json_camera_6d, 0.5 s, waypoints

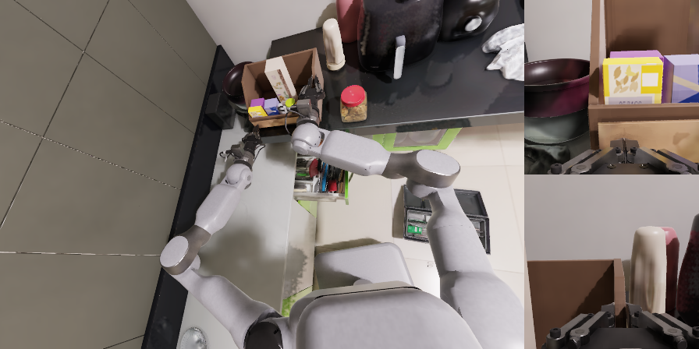R 200 -379 854, 19 -89 41, 91 0 -42, 11. L -19 -229 1035, 24 -80 55, 91 0 -41, 0. Camera 848, -39 -33 -86
{"right": {"position": [0.200, -0.379, 0.854], "rotation": [-0.371, -0.456, -0.809, 0.909, 0.001, -0.417], "gripper": 0.011}, "left": {"position": [-0.019, -0.229, 1.035], "rotation": [-0.330, -0.601, -0.728, 0.912, -0.004, -0.411], "gripper": 0.000}}

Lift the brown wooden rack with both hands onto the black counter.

{"right": {"position": [0.199, -0.376, 0.856], "rotation": [-0.370, -0.472, -0.800, 0.908, -0.003, -0.418], "gripper": 0.032}, "left": {"position": [-0.018, -0.228, 1.037], "rotation": [-0.334, -0.600, -0.727, 0.910, -0.006, -0.414], "gripper": 0.000}}
